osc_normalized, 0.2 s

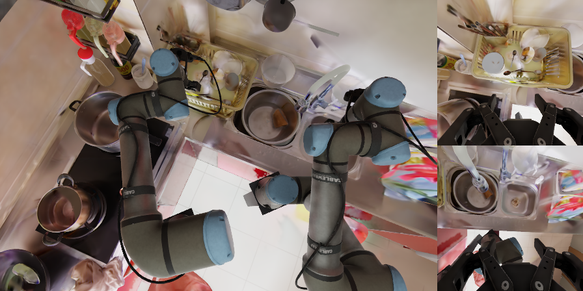R 87 -453 374, -10 -13 -99, -61 -78 16, 88. L 521 -22 300, 25 -16 -95, -59 -80 -2, 88. Camera 27 32 1171, 24 -10 -97, -38 -92 0

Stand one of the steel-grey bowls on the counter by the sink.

[-0.282, -0.173, -0.050, 0.067, 0.044, -0.441, -1.00, 0.139, -0.268, -0.138, 0.026, 0.042, -0.130, -1.00]
